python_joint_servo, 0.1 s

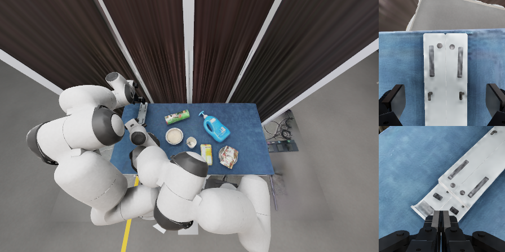R joints 80 48 -21 -103 19 184 -38, 422 403 82, 46 42 -79, 68 -73 0, 1. L joints 16 29 1 -111 -5 148 -25, 628 435 102, 14 0 -99, 2 -100 0, 72. Camera 121 -1 898, 38 3 -93, 4 -100 -1
right.servo_j([1.394, 0.834, -0.367, -1.789, 0.334, 3.203, -0.656])
right.gripper.move(0.001)
left.servo_j([0.281, 0.498, 0.016, -1.945, -0.085, 2.577, -0.441])
left.gripper.move(0.072)

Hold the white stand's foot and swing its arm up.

right.servo_j([1.355, 0.920, -0.355, -1.660, 0.325, 3.154, -0.645])
right.gripper.move(0.000)
left.servo_j([0.289, 0.572, 0.004, -1.926, -0.103, 2.657, -0.425])
